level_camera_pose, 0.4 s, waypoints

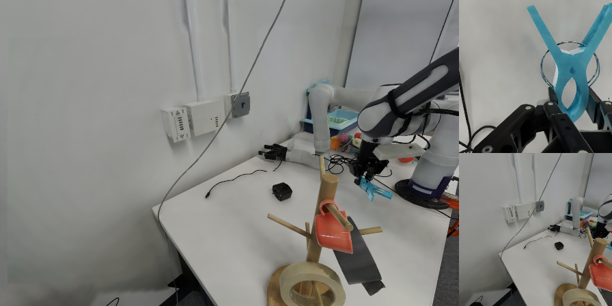R 476 443 579, -1 100 -1, -100 -1 -9, 34. Camera 517, -3 45 89, 100 6 0
R619611395499600499400499491034

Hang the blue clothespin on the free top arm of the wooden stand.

R608595387473596498414475456000
